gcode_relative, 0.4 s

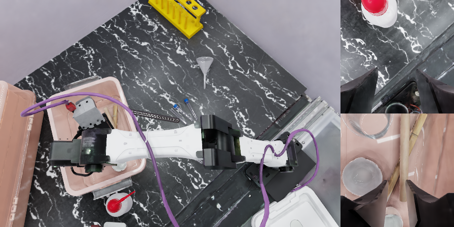R 387 44 75, 57 -24 -79, -26 -96 11, 27. L 123 185 155, 43 -40 -81, -69 -72 -1, 58. Camera 152 6 776, 23 -20 -95, -66 -76 1

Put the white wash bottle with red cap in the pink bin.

T1 G91 G1 X7.9 Y-2.3 Z51.1 A3.3 B-0.6 C4.7 S26.4
T2 G91 G1 X35.6 Y-19.7 Z15.9 A0.6 B-0.4 C2.4 S58.5
